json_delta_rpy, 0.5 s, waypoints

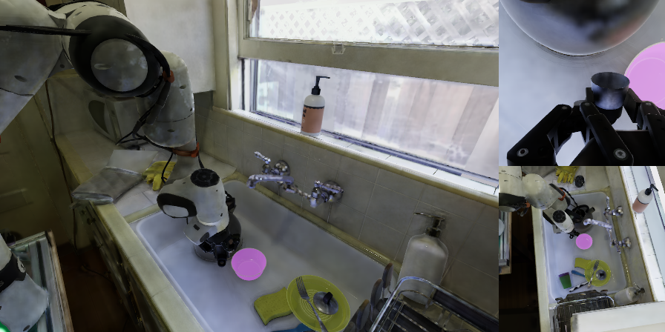R 492 -35 -89, 17 9 -98, 77 -64 7, 39. Camera 173 -534 559, 58 67 -47, 76 -65 1

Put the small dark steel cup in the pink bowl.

{"arm": {"position": {"x": 73.2, "y": -51.4, "z": -36.2}, "rotation": {"roll": 5.6, "pitch": -5.1, "yaw": -5.9}, "grip": 0.00}}
